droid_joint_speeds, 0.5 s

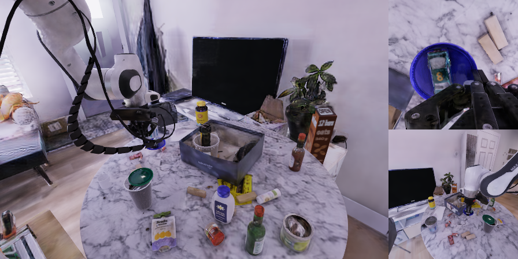R joints 5 17 17 -127 -10 145 -1, 513 208 174, 0 0 -100, -49 87 0, 3. Camera 130 -396 593, 66 57 -49, 62 -78 -6

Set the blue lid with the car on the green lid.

[-0.03, -0.30, -0.01, -0.39, 0.16, 0.11, -0.16, 1.00]
